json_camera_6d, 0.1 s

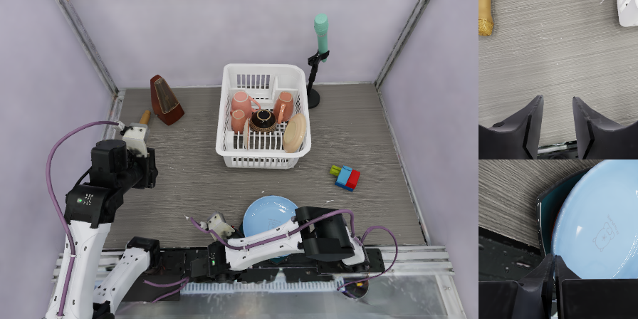R 25 251 893, 13 -22 97, 71 -66 -24, 3. L -245 28 789, 13 -34 93, 99 12 -9, 33. Camera 958, -2 -50 -87
{"right": {"position": [0.025, 0.251, 0.893], "rotation": [-0.688, -0.722, -0.072, 0.714, -0.657, -0.240], "gripper": 0.003}, "left": {"position": [-0.245, 0.028, 0.789], "rotation": [0.083, -0.932, -0.354, 0.988, 0.123, -0.093], "gripper": 0.033}}

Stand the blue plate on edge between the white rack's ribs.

{"right": {"position": [0.027, 0.251, 0.892], "rotation": [-0.696, -0.715, -0.060, 0.705, -0.665, -0.247], "gripper": 0.000}, "left": {"position": [-0.245, 0.029, 0.789], "rotation": [0.081, -0.932, -0.354, 0.988, 0.122, -0.093], "gripper": 0.032}}
